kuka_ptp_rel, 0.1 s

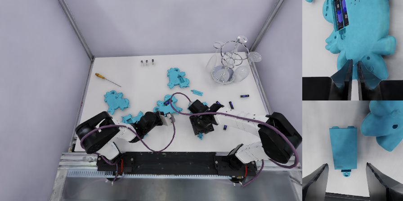R joints 44 82 42 -42 5 29, 153 -150 28, 15 4 -99, 26 -97 0, 48. L joints -51 87 16 44 -13 40, 263 78 45, 72 -54 -44, -67 -37 -65, 7. Camera -152 50 934, 48 8 -87, 4 -100 -6

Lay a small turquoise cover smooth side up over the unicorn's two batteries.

R: PTP_REL {A1 0.07, A2 0.24, A3 -0.07, A4 0.20, A5 0.08, A6 0.04}
R: GRIP(48.0)
L: PTP_REL {A1 0.08, A2 -0.06, A3 -0.01, A4 -0.07, A5 0.04, A6 0.09}
L: GRIP(7.4)
